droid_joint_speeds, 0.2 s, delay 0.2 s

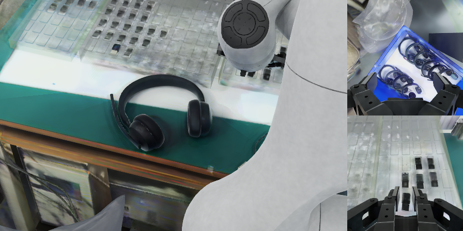R joints -42 21 6 -130 -137 168 100, 462 -557 58, 41 -45 -79, -74 -67 0, 20. L joints -1 -41 0 -153 0 113 46, 335 244 312, 2 0 -100, -100 3 -2, 85. Camera -178 17 874, 56 -34 -76, -52 -85 0

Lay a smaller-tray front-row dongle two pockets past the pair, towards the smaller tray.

[-0.01, 0.04, 0.02, 0.01, -0.04, -0.03, 0.04, 0.76, 0.00, 0.00, 0.00, 0.00, 0.00, 0.00, 0.00, 0.00]
